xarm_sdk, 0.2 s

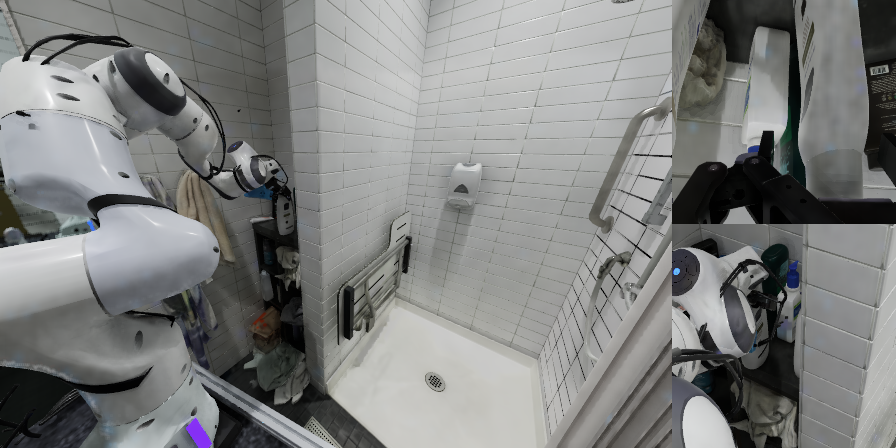R 737 295 309, 71 -1 -70, 1 100 0, 74. Camera -87 -360 544, 86 38 -34, 41 -91 0
arm.set_servo_cartesian([737.4, 294.7, 309.2, -179.9, 45.3, 179.2])
arm.set_gripper_position(716)

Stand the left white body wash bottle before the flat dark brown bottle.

arm.set_servo_cartesian([743.4, 295.5, 302.4, -180.2, 46.8, 179.0])
arm.set_gripper_position(713)
